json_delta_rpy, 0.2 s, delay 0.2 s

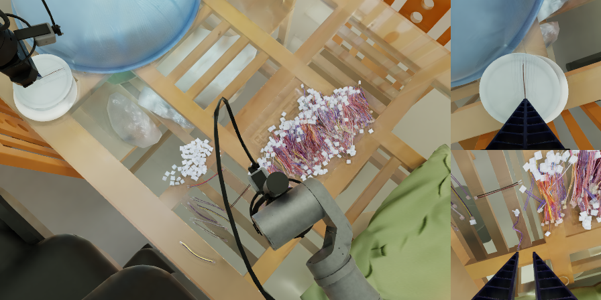R 329 -54 71, 7 6 -100, 96 -28 5, 23. L 193 599 89, 13 -6 -99, -32 -95 1, 1. Camera 200 -2 996, 17 15 -97, 67 -74 0

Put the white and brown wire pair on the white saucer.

{"right": {"position": {"x": -3.2, "y": 4.6, "z": -9.9}, "rotation": {"roll": -0.8, "pitch": 1.2, "yaw": 1.7}, "grip": 0.21}, "left": {"position": {"x": -1.3, "y": 13.4, "z": -0.8}, "rotation": {"roll": 0.3, "pitch": 0.1, "yaw": 1.4}, "grip": 0.00}}
